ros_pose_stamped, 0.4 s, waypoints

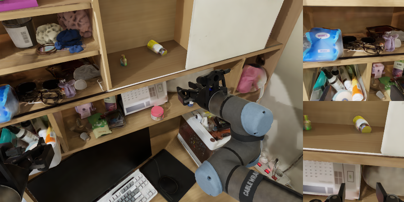R 550 -350 639, 95 6 -31, 8 -100 5, 50. L 461 169 701, 94 -14 -30, -15 -99 0, 87. Camera 55 19 1109, 68 -32 -66, -43 -90 0
right_pose: {position: {x: 0.5499, y: -0.3498, z: 0.6389}, orientation: {x: -0.808, y: -0.046, z: -0.588, w: 0.002}}
right_gripper: {position: 0.0501}
left_pose: {position: {x: 0.4605, y: 0.1689, z: 0.7009}, orientation: {x: 0.804, y: -0.060, z: 0.590, w: 0.042}}
left_gripper: {position: 0.0873}

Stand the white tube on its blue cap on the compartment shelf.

right_pose: {position: {x: 0.5497, y: -0.4462, z: 0.5113}, orientation: {x: -0.819, y: -0.039, z: -0.572, w: 0.028}}
right_gripper: {position: 0.0498}
left_gripper: {position: 0.0874}
